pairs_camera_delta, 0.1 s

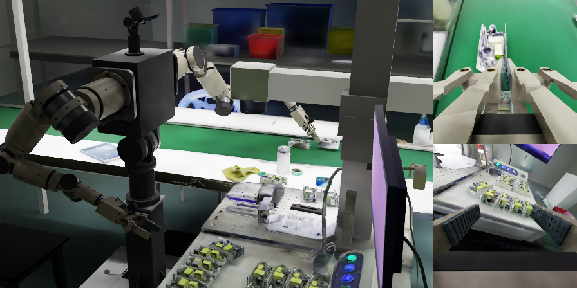R -180 264 1481, 87 47 -18, -22 5 -97, 76. L 488 -21 2431, 60 80 5, -34 32 -88, 3. Camera 833, 0 -94 -34

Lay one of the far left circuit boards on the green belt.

L: position x=+0 y=+2 z=+1 rotation rx=+0.0 ry=+0.0 rz=+0.0 grip=-3
